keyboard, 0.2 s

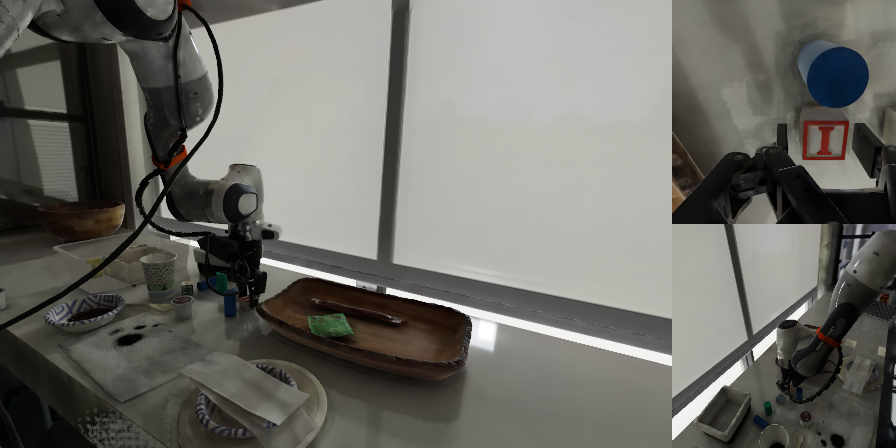R -216 384 796, 0 100 0, -70 0 71, 52. Camera 407, 1 21 98, 100 -3 0

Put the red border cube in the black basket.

> w1 x3
